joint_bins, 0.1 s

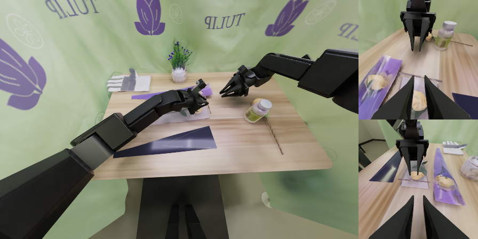R joints -70 40 89 -57 -5 72 -51, 566 -202 78, -22 86 -46, 97 24 -1, 19. L joints 34 -15 -56 89 40 -19 -32, 528 -113 67, 27 -87 -41, -95 -30 3, 21. Torso joints 100. Base. Camera 218 19 465, 48 -2 -88, -2 -100 1

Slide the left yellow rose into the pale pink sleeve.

128 128 128 128 128 128 128 47 128 129 128 128 128 128 128 62 128 128 128 128
